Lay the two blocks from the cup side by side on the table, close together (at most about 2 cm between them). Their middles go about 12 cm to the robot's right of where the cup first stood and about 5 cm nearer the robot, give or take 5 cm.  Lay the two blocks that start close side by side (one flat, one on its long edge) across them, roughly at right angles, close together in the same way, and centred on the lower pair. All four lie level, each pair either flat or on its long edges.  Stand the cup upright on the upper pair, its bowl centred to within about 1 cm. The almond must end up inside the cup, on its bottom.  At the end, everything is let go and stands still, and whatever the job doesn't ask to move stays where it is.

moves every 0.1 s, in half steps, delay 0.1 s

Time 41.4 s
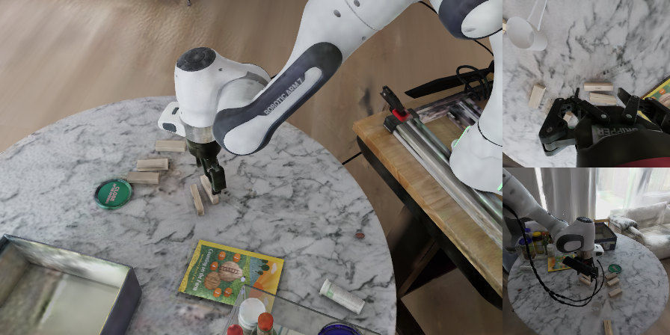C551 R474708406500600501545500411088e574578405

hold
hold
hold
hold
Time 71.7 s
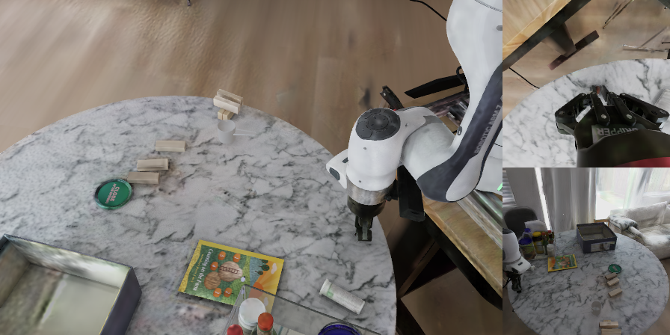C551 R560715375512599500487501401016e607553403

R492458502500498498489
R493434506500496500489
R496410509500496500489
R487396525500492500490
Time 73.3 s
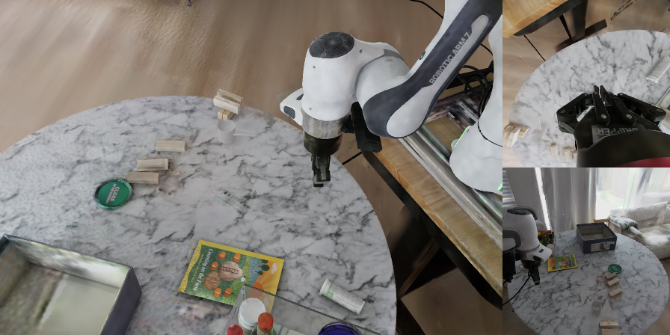C551 R534694396506600498501497400011e615549415

R434500584505488497490
R434500584505488497490
R434500582505488497490
R434498582505488497490
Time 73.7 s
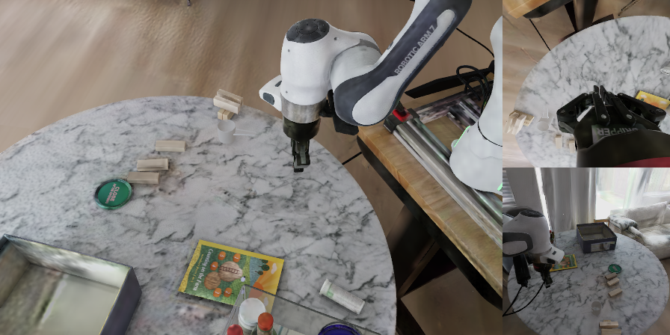C551 R524694407505600498506498400011e609551415

R435498579503488497490
R435498579503488497490
R435500577503488497490
R434500575502490498490
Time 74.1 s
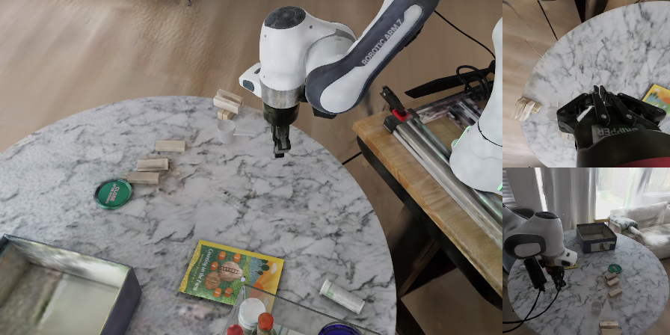C551 R513694417503600500512500401011e603553416

R434500575502490498490
R434500575502490498490
R434500575501490496490
R434500575499490496490
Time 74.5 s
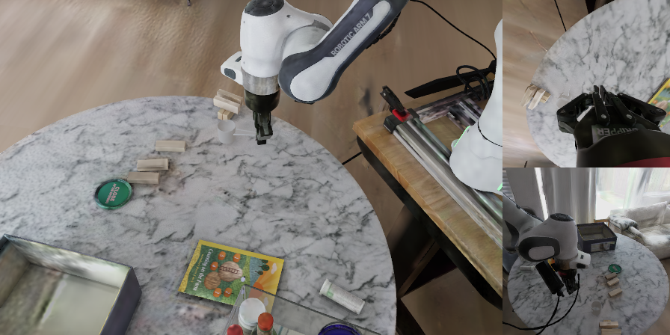C551 R503694427501600501517501401011e596557417

R432500576499490496490
R432504576500490498490
R434506574502490498490
R453506555502492498490
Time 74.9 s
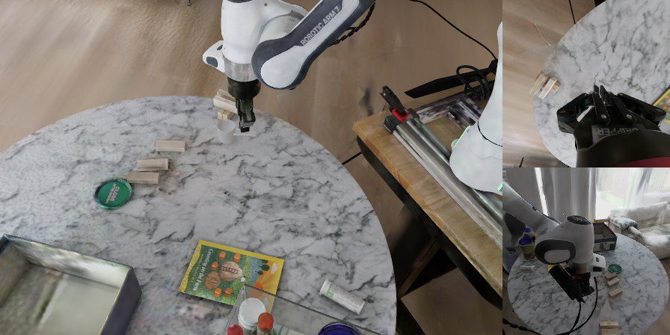C551 R493694437500600501522500402011e589561419

R459508548501494496490
R466508542499494496490
R468508540499494496490
R473506538
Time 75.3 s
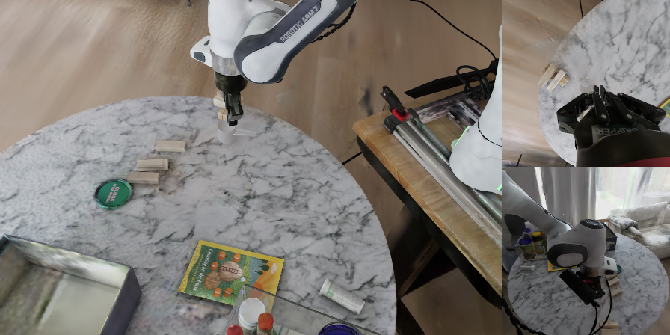C551 R486696444499600501525501403011e584566421

R482512530
R490514521
R497516513
R498516511
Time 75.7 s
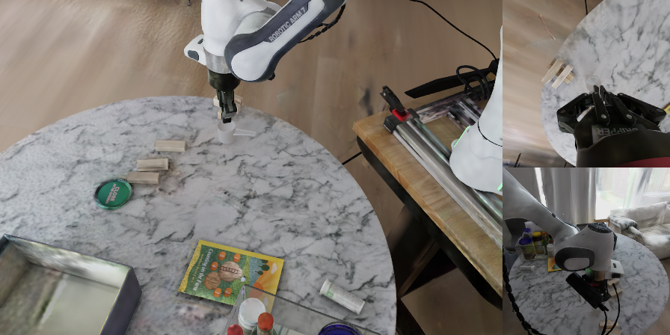C551 R483698447499600501526501404011e580569422

R500514510499498496490
R498514511
R498512511
R500506510
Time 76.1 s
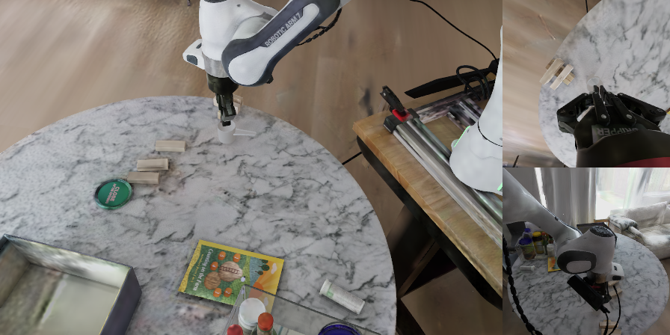C551 R482701448501600501527501404011e578570422

R500502510
R502498508
R502494508
R502494508
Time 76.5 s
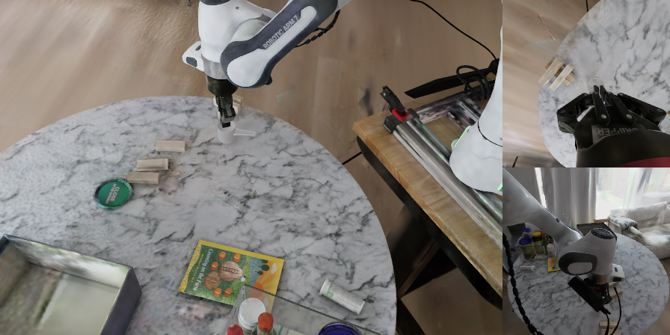C551 R482702448501600501527501404011e578571422

R502494508
R504496507
R503496505
R504496501
R504498499
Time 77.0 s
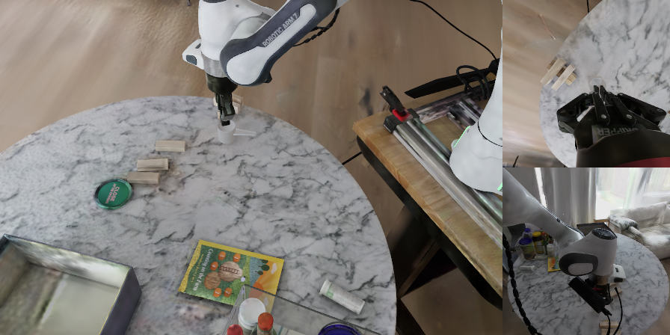C551 R482702449501600501527501404011e578571423

R503498497
R503498497
hold
hold
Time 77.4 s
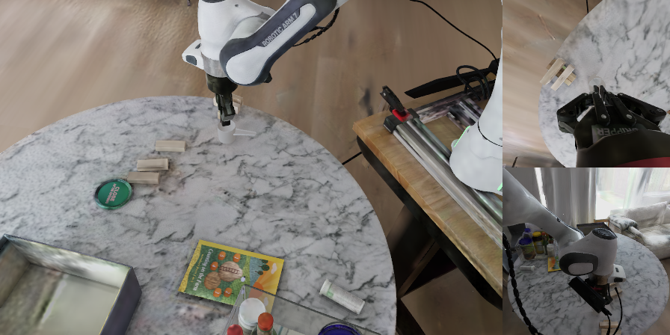C551 R482702449501600501527500404011e577571423

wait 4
R502506502
R504516501
R504524501
R504532501
R502532502
R500526502
R497520503
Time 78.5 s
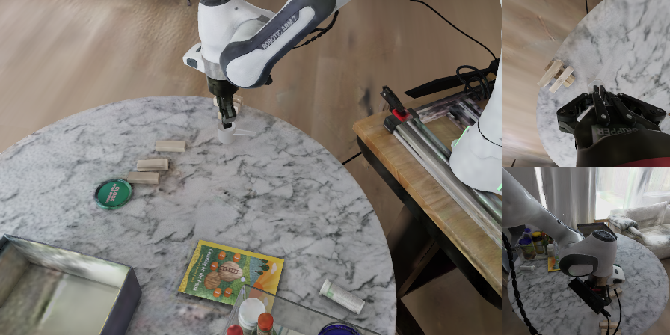C551 R483704449503600500527500404011e577572423

R495514503
R495512503501500506514
R495510503
R495510503
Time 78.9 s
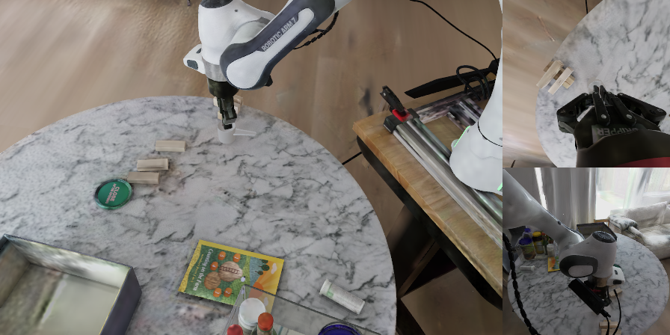C551 R483704449502600501527500404015e576572423

R498510502500500502495
R504502501500500502489
R508498498500500500491
R508486498
